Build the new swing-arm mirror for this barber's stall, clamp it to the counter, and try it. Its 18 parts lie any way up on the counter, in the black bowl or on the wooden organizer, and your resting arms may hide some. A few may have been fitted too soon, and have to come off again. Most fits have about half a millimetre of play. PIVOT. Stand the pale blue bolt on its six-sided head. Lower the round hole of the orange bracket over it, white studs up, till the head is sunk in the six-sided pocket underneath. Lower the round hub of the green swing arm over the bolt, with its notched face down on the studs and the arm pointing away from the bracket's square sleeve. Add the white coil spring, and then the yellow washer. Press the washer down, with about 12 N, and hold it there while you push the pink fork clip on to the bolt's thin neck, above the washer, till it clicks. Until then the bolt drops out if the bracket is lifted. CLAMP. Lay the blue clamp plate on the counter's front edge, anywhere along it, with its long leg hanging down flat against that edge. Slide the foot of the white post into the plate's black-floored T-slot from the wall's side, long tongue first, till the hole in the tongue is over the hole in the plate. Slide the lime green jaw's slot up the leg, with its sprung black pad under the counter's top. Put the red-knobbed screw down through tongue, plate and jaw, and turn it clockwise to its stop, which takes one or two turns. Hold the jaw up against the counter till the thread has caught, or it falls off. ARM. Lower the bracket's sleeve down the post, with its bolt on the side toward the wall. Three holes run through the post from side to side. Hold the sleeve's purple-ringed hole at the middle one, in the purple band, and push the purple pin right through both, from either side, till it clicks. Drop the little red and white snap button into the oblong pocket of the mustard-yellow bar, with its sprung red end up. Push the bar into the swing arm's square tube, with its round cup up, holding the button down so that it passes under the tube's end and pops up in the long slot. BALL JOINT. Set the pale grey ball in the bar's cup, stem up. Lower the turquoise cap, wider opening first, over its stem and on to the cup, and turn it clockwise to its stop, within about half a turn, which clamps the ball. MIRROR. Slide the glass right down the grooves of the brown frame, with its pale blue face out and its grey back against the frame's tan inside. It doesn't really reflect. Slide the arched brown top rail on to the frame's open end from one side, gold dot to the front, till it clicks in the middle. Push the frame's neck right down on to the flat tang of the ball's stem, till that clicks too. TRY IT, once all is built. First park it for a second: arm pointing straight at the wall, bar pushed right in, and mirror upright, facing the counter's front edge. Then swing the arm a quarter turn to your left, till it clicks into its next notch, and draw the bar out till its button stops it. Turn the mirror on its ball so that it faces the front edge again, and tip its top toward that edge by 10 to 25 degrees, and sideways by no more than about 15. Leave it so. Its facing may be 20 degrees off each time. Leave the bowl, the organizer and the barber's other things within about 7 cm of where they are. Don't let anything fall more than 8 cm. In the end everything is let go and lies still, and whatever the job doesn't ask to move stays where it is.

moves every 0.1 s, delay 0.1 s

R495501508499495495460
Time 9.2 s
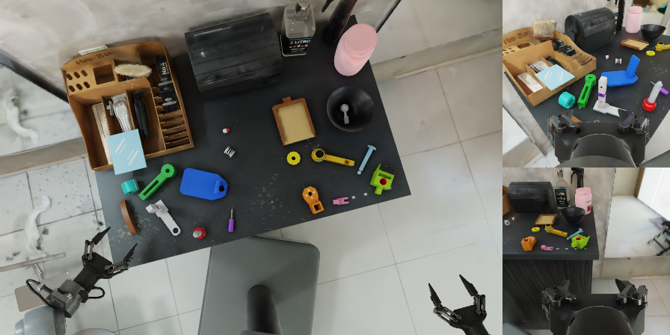C583 R635754206481556580597498525090e612721065 L412757237540559570586502450090e394722099

R490502516499490489460
R482503528498483482460e535471519
R477504535497479477477e544465529
R473507537495476475488
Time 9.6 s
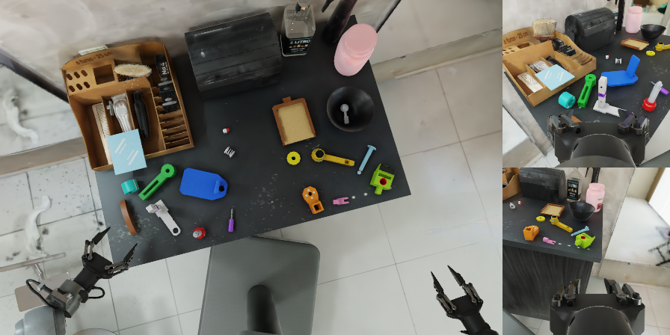C583 R631756216480563575587476543041e622716071 L412757237540559570586502450090e394722099

R471506539496476475500
R471506540497476475500
R470506539497475475500
R470506539496475476500
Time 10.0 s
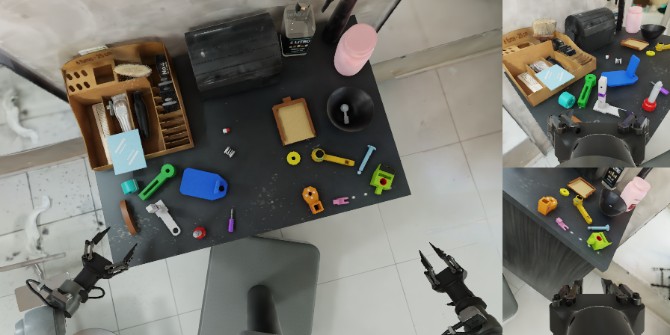C583 R623758230484574565556452568037e639708090 L412757237540559570586502450090e394722099

R470506540497476476500
R471506541497476476500
R470507540496476476500
R470507541497476476500
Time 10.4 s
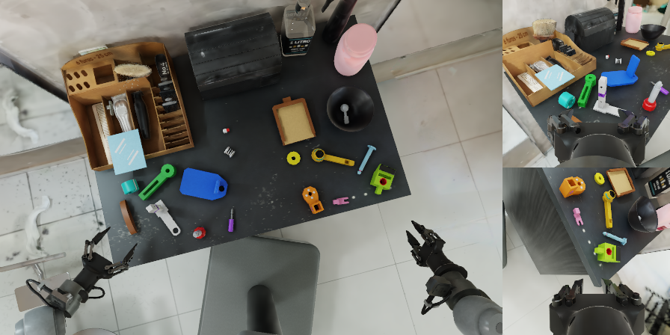C583 R614761245492582557512444582037e650706117 L412757237540559570586502450090e394722099

R469508541497476476500
R469509541497476476500
R469508541497476476500
R470510540496477476500
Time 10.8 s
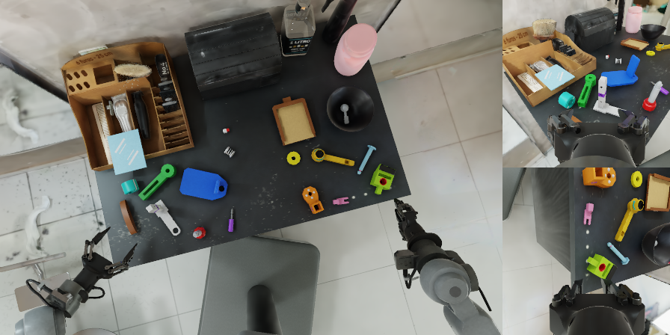C583 R606765261505585552465453581037e652707146 L412757237540559570586502450090e394722099

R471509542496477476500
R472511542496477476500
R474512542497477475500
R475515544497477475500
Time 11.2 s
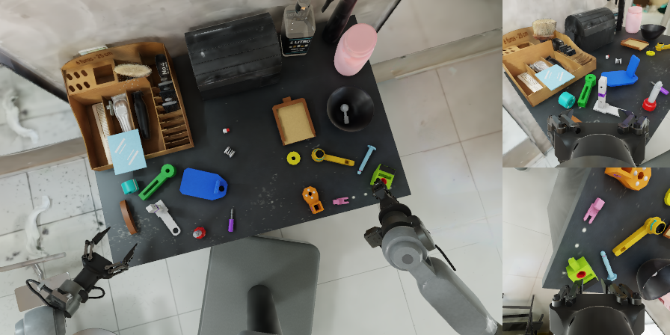C583 R598769278519583552428476565037e646706172 L412757237540559570586502450090e394722099

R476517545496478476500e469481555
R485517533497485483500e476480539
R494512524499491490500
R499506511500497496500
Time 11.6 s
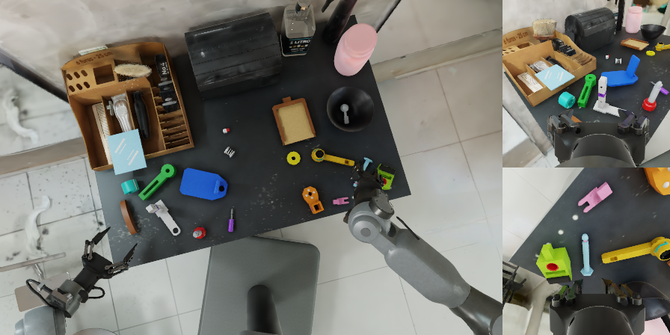C583 R592775291527579554412498547037e638703187 L412757237540559570586502450090e394722099

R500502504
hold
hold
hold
